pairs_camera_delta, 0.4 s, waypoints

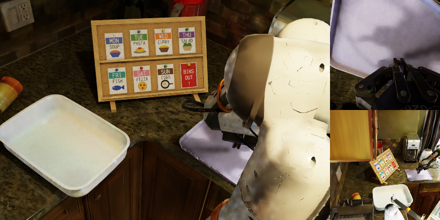R 230 108 1084, -3 60 80, -97 -21 12, 8. Camera 837, 8 -73 -68

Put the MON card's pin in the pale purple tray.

position x=+0 y=-1 z=-2 rotation rx=+0.1 ry=-0.1 rz=+0.1 grip=-8
